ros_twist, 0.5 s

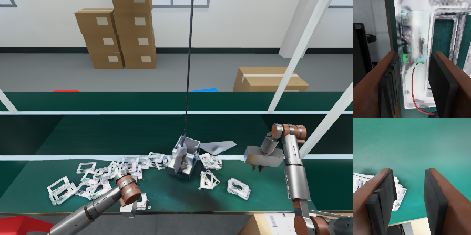R 618 -398 128, 7 -8 -99, -18 -98 6, 23. L 476 195 42, 8 3 -100, 100 0 8, 24. Base. Camera 153 1 865, 75 0 -66, 0 -100 0

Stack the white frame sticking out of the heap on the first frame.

right_twist: {linear: {x: 0.000, y: 0.000, z: 0.000}, angular: {x: 0.00, y: 0.00, z: 0.00}}
right_gripper: {position: 0.023}
left_twist: {linear: {x: 0.000, y: -0.003, z: -0.024}, angular: {x: 0.00, y: 0.00, z: 0.00}}
left_gripper: {position: 0.021}
cmd_vel: {linear: {x: 0.000, y: 0.000}, angular: {z: 0.000}}
